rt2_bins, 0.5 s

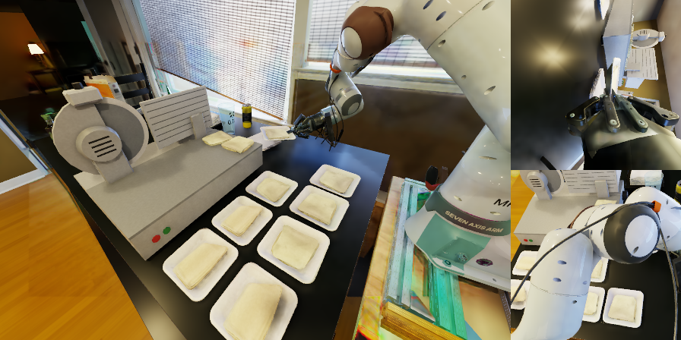R 570 -263 77, 67 67 -33, 24 23 94, 9. Camera 198 494 473, 50 -63 -59, -80 -60 -4

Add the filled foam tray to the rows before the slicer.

0 74 117 128 126 130 163 231
